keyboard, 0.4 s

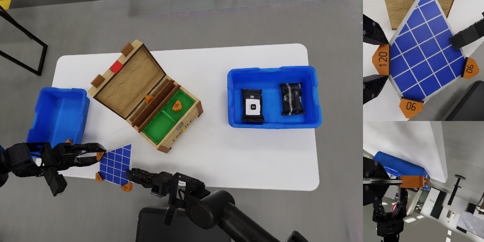R -318 738 2, -95 13 28, -23 -91 -36, 5. L -443 735 71, 44 89 13, -65 42 -63, 49. Camera 855, -17 96 24, 99 17 0

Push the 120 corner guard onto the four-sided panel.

R> x5 L> a3 w2 z13
